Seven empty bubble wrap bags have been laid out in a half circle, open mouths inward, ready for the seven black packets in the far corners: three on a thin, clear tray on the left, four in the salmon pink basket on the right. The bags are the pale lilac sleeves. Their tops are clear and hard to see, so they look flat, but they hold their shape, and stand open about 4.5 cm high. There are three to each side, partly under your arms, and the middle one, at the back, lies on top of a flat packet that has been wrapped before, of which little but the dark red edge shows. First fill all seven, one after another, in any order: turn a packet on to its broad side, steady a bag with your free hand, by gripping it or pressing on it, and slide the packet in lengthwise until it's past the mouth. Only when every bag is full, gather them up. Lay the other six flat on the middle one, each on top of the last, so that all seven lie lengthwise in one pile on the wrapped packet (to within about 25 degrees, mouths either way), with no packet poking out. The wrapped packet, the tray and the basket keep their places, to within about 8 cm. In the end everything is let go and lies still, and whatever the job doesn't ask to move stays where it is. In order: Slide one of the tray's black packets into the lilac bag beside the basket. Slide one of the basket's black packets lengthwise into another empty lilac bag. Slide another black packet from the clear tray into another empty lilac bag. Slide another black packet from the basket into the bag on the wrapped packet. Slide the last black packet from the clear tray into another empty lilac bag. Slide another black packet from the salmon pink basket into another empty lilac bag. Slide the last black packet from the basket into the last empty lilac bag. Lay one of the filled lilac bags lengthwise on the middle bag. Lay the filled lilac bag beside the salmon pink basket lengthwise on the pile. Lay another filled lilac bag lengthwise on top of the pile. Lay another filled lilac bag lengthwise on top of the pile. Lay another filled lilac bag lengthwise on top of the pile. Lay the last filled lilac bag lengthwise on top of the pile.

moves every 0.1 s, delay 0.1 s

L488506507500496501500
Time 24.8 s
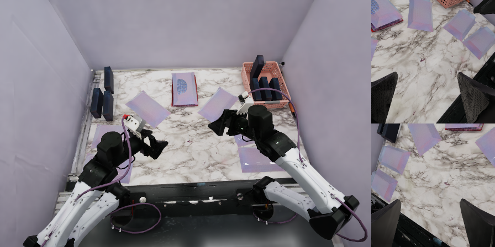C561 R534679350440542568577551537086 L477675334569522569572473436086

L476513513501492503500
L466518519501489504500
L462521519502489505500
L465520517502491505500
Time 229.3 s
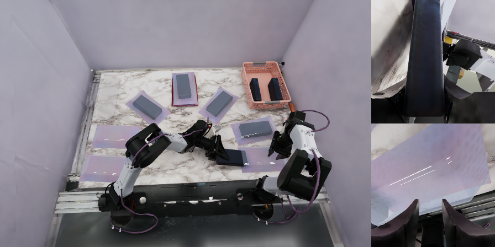C561 R607728333503600507591500458033 L551727329592533478535406503034

R501505502 L502497503502498498490
R501505502 L502497503502498498490
R501505502 L502497503
R501505502 L502497503
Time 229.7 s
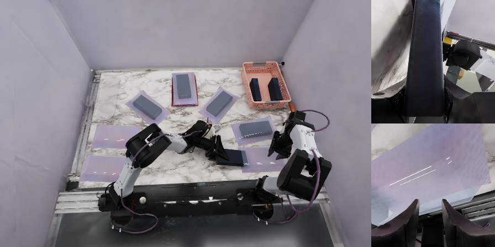C561 R607728333503600507591500458033 L551727329592533479534406503034

R501505502 L502497503
R501505502 L502497503
R501505501 L502496503
R501505501 L501497503
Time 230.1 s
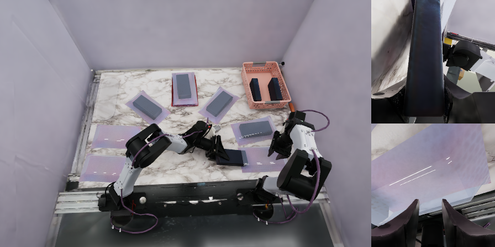C561 R607728333503600507591500458033 L551727329592533479534406503034

R501505502 L501497503
R501505502 L501497502
R501505501 L501497501
R501505501 L501497500501501499540
R501505501 L501497501501501499540
R501505501 L501497500501501499540
R501505501 L499503498499501503513
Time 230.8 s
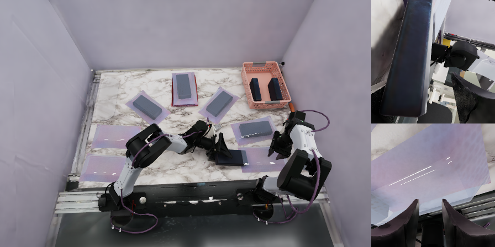C561 R607728333503600507591500458033 L552726330593530480531405501069

R501505502 L498506497497501504508
R501505501 L497506497497501505505
R501505502 L496507497497501505500
R501505502 L496507496497501505500
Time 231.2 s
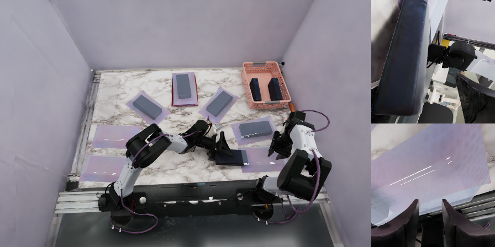C561 R607728333503600507591500458033 L553725330594529481530405500081

R501505501 L496506496498501504500
R501505502 L498509498499500510500
R501505502 L499511500500500517500
R501505501 L501516500500500523500
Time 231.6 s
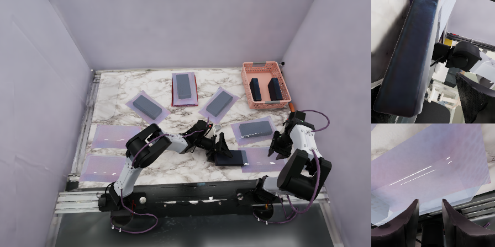C561 R607728333503600507591500458033 L552727330591535479536407503081

R501505501 L501520500499500526500
R501505501 L500519497499499526500
R501505502 L497520496498499526500
R501505502 L498520497498499524500
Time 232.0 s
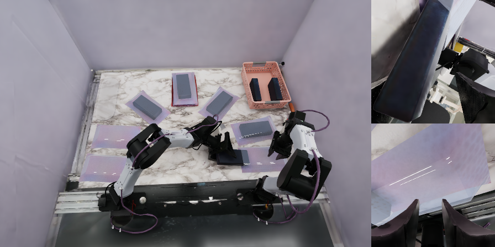C561 R607728333503600507591500458033 L555728330583551478553415502081

R501505501 L501519499499499522500
R501505501 L489511501499500512500
R501505502 L478502503500500503500
R501505501 L468500501
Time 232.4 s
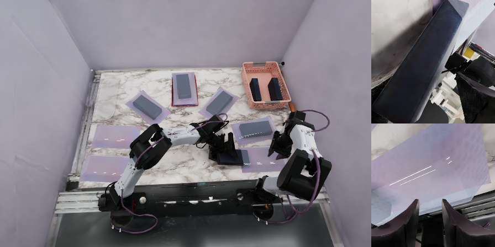C561 R607728333503600507591500458033 L555730330573564478566425502082

R501505502 L461498499
R501505502 L462491503502500491500
R501505501 L464487504503501486500
R501505501 L469486504503502478485
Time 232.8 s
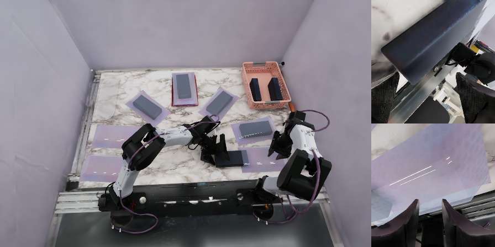C561 R607728333503600507591500458033 L544730329573565478567426503082

R501505502 L475487504503502473485
R501505502 L477496503502501474474
R501505502 L478502501501501478484
R501505502 L481503501500501482488
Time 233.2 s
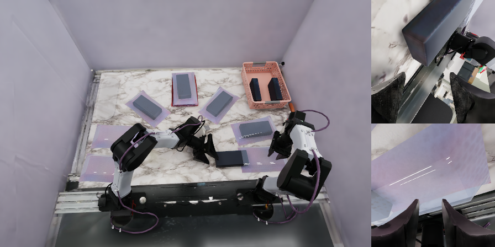C561 R607728333503600507591500458033 L535730329583551479553415503058

R501505502 L487499501501501486500
R501505502 L497499501500501490500
R501505502 L503502499499501494500
R501505502 L506505498498500497500
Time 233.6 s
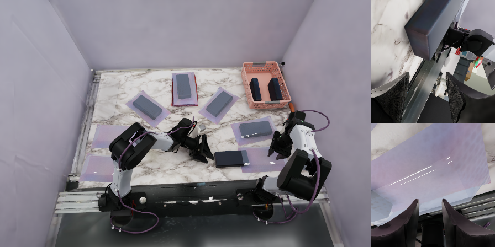C561 R607728333503600507591500458033 L532729330589541480542409500052

R501505502 L504508497497500499500
R501505502 L506509497496500500500
R501505502 L507509498497500500500
R501505501 L510509499
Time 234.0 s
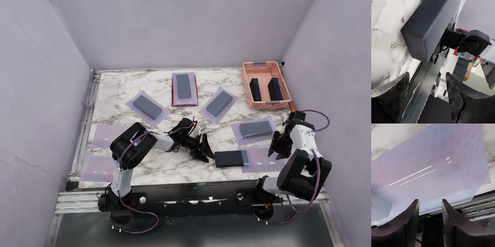C561 R607728333503600507591500458033 L533729331590539480540408501052

R501505501 L511508500
R501505502 L509508501
R501505502 L505507502
R501505502 L503508502
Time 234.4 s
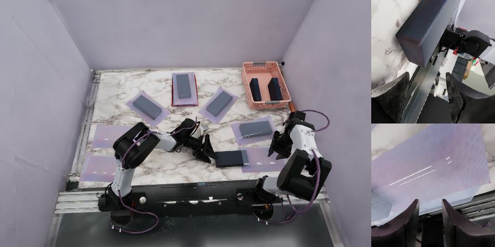C561 R607728333503600507591500458033 L536729330590539479540408501052

R501505502 L501508502
R501505502 L501508502
R501505502 L501508502
R501505502 L501508501
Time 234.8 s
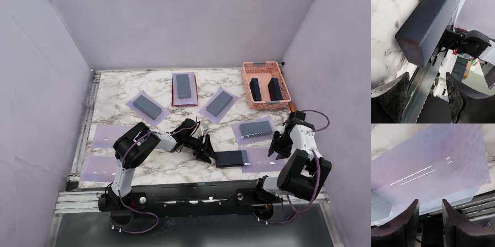C561 R607728333503600507591500458033 L536729330590538479540408501052

R501505502 L501506501
R501505502 L501502501
R501505501
R501505502
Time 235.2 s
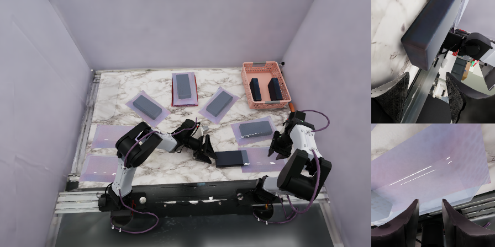C561 R607728333503600507591500458033 L537731330590539479540408502052

R501505502
R501505501
R501505502
R501505502 L514499503501496498500
R501505502 L528497507503491496500
R501505502 L528497507503491496500
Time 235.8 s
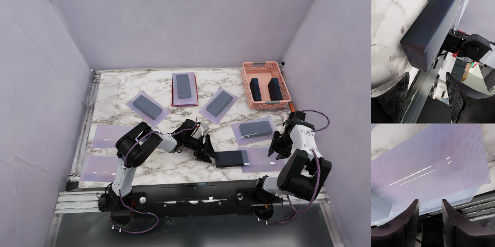C561 R607728333503600507591500458033 L538731331590538481540408503052

R501505502 L533494509504489494500
R501505501 L534491512505486492500
R501505501 L540490514506484491500
R501505502 L542490513507483490500
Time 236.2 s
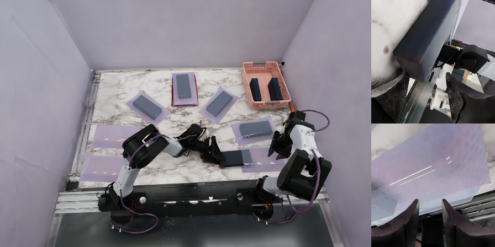C561 R607728333503600507591500458033 L547732330593536490537407503052

R501505502 L544489511507483490500
R501505501 L544488512507482489500
R501505502 L543488515506481489500
R501505502 L542488516506481489500
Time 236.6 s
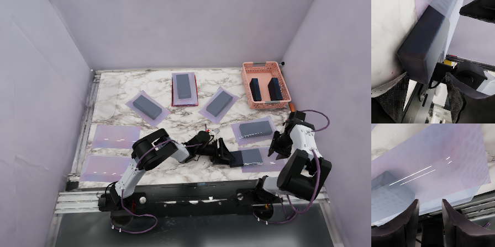C561 R607728333503600507591500458033 L559732330595531503531405503052

R501505502 L539489514505482490500
R501505502 L535490512504484491500
R501505502 L529491511504486492500
R501505502 L523491510503490494500
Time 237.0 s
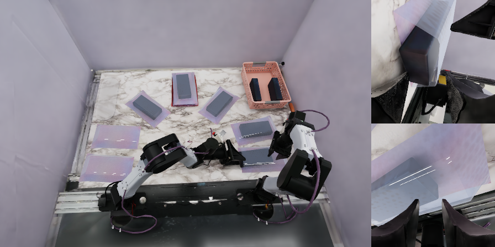C561 R607728333503600507591500458033 L569732330596525515525403503052

R501505502 L519491510502493495500
R501505502 L516491508502496496500
R501505501 L514493507502497497500
R501505502 L512495505
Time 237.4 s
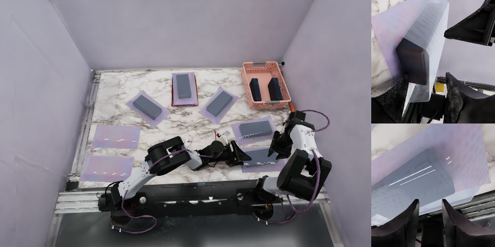C561 R607728333503600507591500458033 L576731330596520520520402502052

R501505502 L511497504
R501505502 L511498504501499499500
R501505502 L509500502
R501505502 L506501502
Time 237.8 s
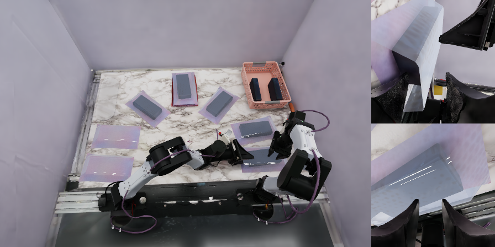C561 R607728333504600507591500458033 L579729332596518522518402500052

R501505502 L504502502
R501505501 L504502502
R501505501 L503502502
R500505501 L503502502
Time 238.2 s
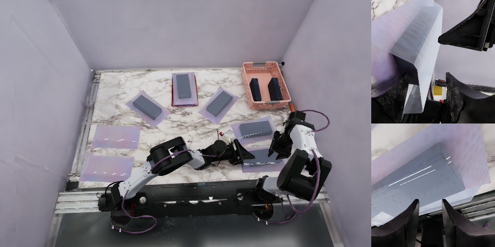C561 R607728333504600507591500458033 L580729332596518522518402500052

R500505501 L502502501
R500505501 L502501501
R499505501
R499505501
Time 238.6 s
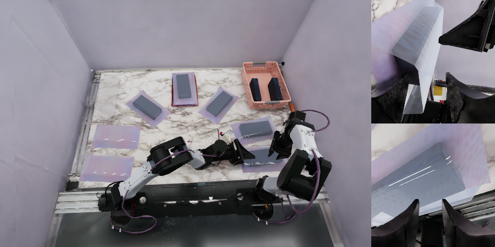C561 R607728334505600508591499458033 L580729332596518522518402501052

R499505501 L486501500
R499505501 L471501499
R499505501 L456502498
R499505501 L460495497
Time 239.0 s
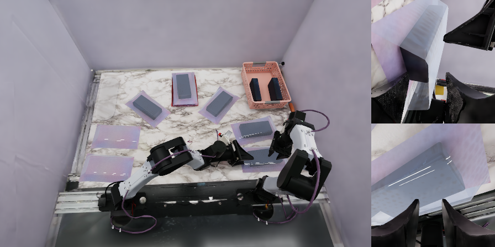C561 R607728334505600508591499458033 L577731331596519522519402502051

R499505501 L458487501
R499505501 L457480504
R499505501 L450473501
R499505501 L462471501503502498500
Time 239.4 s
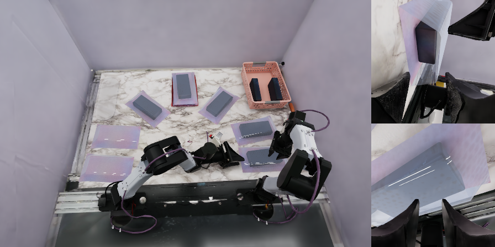C561 R607728334505600508591499458033 L566732330595522523522403505051

R499505501 L466462503504501499500
R499505501 L466460504505501501500
R499505501 L457463503504501506500
R499505501 L464473503503501506500
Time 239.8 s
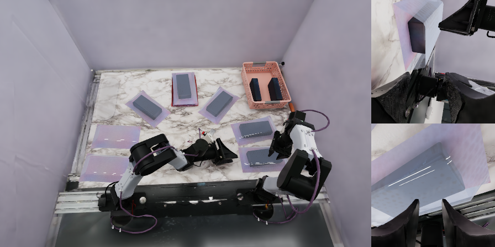C561 R607728334505600508591499458033 L557723331594522525522402503051

R499505501 L460487505502500510500
R499505501 L455504504500499515500
R499505501 L444515504499498520500
R499505501 L451511504500499516500
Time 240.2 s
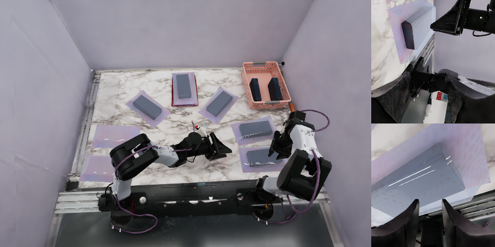C561 R607728334505600508591499458033 L548715334592527528528404502051

R499505501 L452507504500499515500
R499505501 L450510503500500517500
R499505501 L443514502499499520500
R499505501 L450512501499499517500
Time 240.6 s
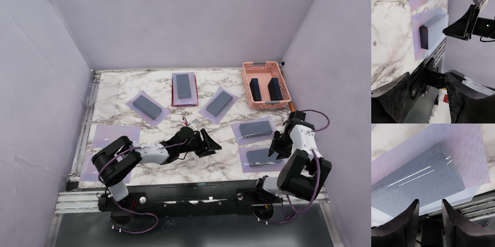C561 R607728334505600508591499458033 L536714338587538532540408503051

R499505501 L450512499499499517500
R499505501 L448516498498500518500
R499505501 L441518501497498521500
R499505501 L449515500498499517500
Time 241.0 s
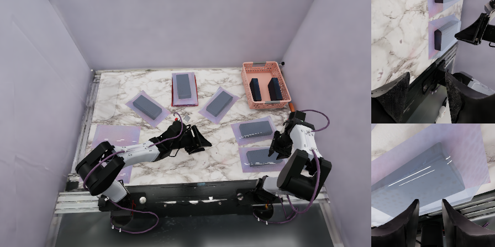C561 R607728334505600508591499458033 L525713341579549536551414504051

R499491501 L450514498498499517500
R499476501 L450513498498500518500
R499462500 L445511501498498519500
R500460502 L454506502499499515500
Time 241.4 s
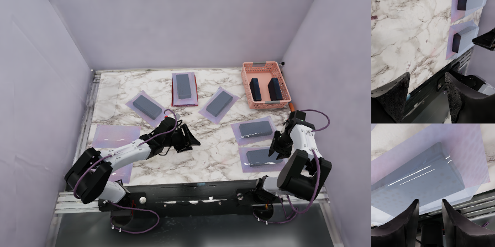C561 R607727334504600507591499458033 L511715343570561537563423508051

R499458507502499500500 L455502503500499515495
R496459510502498500500 L453502504500498516495
R495455515503497500500 L446502506500497518500
R495463513503497500500 L454501504501498515500
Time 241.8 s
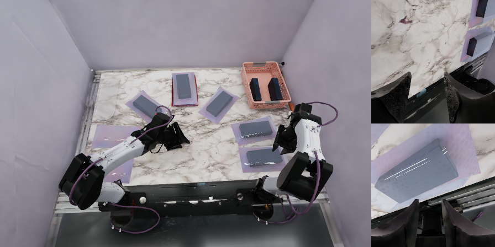C561 R608716337506599510591499458033 L500716345560570539573432511047

R495475520503497500500 L453502503501498516500
R493485527504496500500 L452504502500499517500
R493487539506495500500 L446503505500497518500
R495488536507496500500 L454501504500498515500
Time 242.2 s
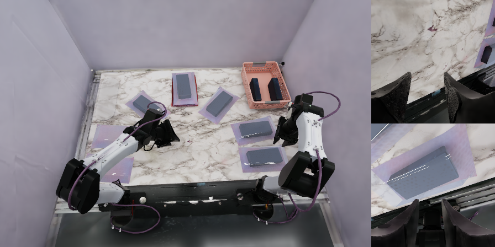C561 R607709343506599513593499464033 L488716348548577541581442513046

R498487541510497499507 L453500502500498515494
R498487545512496499507 L452501501500499516494
R497486553513495498505 L446500503500497518495
R497487547512496499500 L455500502500498515500
